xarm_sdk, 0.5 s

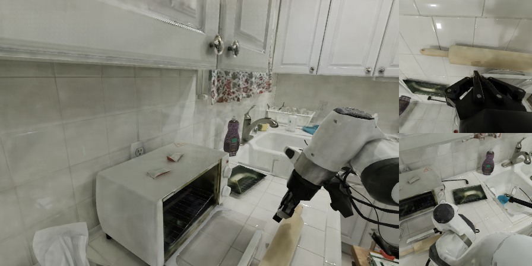R 422 -43 75, 32 -11 -94, 21 98 -4, 0. Camera 484 503 471, 31 -90 -29, -94 -34 4
arm.set_servo_cartesian([421.5, -42.7, 74.7, -177.6, 19.5, 168.6])
arm.set_gripper_position(3)

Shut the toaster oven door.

arm.set_servo_cartesian([434.6, -38.8, 43.1, -180.2, 15.8, 166.0])
arm.set_gripper_position(4)
